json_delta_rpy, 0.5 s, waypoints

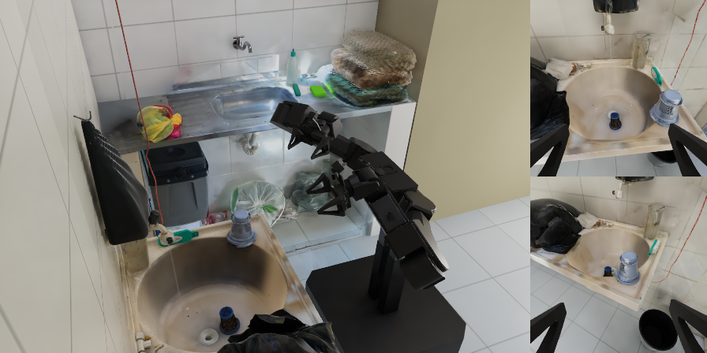R 467 -13 249, 82 48 -32, 50 -86 0, 99. L 538 266 249, 96 -8 -28, -8 -100 0, 99. Base. Camera 1042 1266 1097, -27 -78 -56, -95 33 0

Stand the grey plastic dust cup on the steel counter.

{"right": {"position": {"x": -0.3, "y": 0.2, "z": -0.1}}, "left": {"rotation": {"roll": 0.0, "pitch": 0.0, "yaw": -0.1}}, "base": {"forward": 24.7, "left": 2.6, "turn_left": 0.0}}
